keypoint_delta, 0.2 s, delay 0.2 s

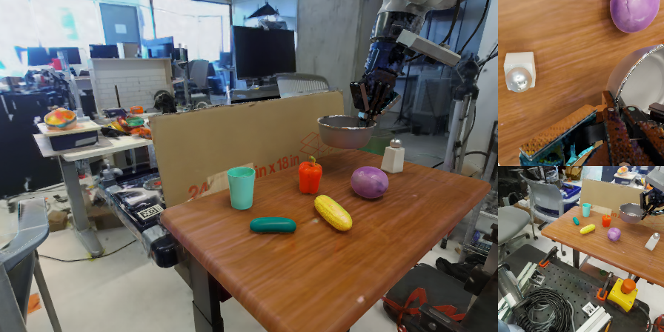R 250 139 618, -23 97 -10, -88 -25 -41, 4. Camera 253, 0 35 94, 100 1 0

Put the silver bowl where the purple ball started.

R565496445500498484513500480
